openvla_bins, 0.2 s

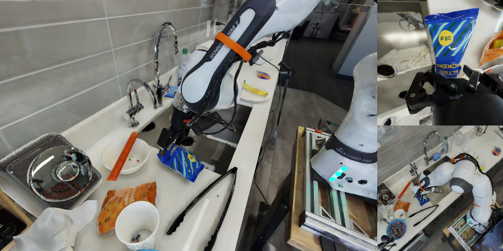R -67 88 643, -34 84 42, -51 21 -84, 88. Camera 677, 6 -80 -60

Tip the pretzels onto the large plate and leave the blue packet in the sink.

126 132 130 128 128 128 255
